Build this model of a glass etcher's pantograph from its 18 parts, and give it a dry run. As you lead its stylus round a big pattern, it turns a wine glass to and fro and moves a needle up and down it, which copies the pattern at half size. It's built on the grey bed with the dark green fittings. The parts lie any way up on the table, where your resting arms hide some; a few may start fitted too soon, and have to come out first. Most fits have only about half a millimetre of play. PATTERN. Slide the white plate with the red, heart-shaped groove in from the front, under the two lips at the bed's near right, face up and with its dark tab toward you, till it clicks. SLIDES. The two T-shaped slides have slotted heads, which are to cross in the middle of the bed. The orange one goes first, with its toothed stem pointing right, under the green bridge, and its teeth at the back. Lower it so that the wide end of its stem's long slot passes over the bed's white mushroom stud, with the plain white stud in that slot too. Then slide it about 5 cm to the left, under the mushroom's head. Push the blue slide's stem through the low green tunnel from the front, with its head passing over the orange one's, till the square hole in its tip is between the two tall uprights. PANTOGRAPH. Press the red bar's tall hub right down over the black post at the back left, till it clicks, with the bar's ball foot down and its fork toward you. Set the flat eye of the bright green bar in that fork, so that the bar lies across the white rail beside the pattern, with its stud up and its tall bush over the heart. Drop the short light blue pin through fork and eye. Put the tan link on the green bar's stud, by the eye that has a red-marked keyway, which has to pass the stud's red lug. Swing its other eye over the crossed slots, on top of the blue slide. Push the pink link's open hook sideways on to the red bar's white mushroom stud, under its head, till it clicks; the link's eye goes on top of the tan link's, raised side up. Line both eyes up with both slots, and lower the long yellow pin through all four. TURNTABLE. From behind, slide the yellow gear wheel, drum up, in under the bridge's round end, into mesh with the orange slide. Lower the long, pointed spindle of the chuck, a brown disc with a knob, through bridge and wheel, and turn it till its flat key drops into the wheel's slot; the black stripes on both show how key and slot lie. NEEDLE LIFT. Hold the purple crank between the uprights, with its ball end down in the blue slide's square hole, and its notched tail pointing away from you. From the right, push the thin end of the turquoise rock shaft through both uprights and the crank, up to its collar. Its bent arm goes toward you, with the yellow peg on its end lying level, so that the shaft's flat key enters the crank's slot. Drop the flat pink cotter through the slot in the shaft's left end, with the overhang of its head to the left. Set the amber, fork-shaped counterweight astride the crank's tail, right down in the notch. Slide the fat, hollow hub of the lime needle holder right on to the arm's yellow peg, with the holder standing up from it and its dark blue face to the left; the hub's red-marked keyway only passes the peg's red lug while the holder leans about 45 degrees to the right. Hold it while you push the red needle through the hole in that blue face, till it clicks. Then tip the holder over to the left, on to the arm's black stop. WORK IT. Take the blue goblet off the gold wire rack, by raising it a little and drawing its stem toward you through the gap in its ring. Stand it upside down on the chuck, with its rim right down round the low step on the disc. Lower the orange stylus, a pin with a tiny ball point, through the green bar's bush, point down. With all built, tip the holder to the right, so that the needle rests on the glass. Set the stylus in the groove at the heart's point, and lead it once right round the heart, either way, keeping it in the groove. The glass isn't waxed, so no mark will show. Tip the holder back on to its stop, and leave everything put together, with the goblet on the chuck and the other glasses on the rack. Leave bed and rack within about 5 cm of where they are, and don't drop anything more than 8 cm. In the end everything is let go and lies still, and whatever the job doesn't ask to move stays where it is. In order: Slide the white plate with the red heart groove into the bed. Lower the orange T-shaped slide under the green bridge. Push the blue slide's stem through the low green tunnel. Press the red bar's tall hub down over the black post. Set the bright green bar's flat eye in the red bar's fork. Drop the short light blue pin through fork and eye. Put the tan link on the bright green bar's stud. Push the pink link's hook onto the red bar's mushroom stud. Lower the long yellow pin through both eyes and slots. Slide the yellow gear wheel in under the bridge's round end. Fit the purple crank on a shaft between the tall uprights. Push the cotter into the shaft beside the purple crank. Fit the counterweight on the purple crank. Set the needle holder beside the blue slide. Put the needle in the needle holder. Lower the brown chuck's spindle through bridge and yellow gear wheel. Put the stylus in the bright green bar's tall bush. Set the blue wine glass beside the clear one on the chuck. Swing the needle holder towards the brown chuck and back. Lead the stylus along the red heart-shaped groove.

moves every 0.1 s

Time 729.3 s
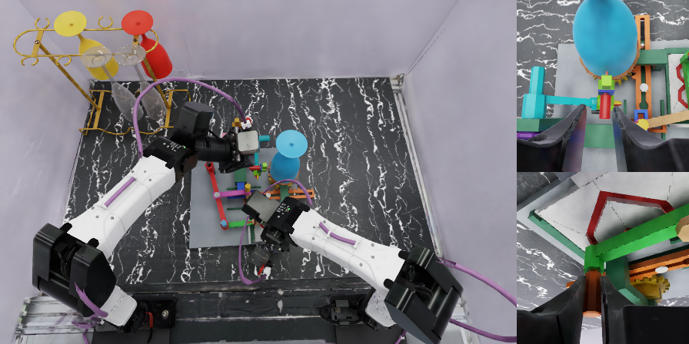C568 R520696291505599511412499548015 L497667325586550510506510401026

R498499501
R498499501
R498499500
R498499500
R498499500
R498499500
R498499500
R498499500
R498499500
R498499500
R496499501
R494499501500500502490
R493499503
R492499503
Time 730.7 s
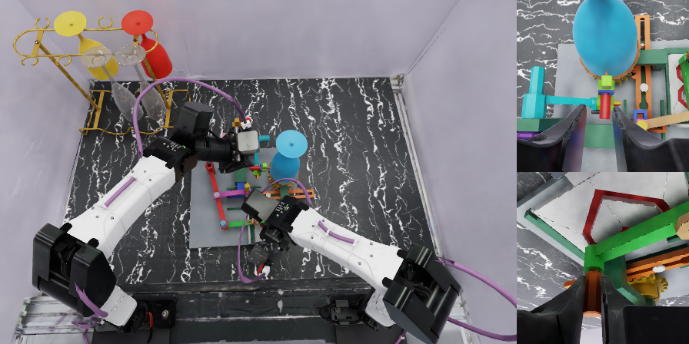C568 R519696292505599511413499548015 L497667325586550510506510401026

R492500504
R492500503
R492500503
R491499503
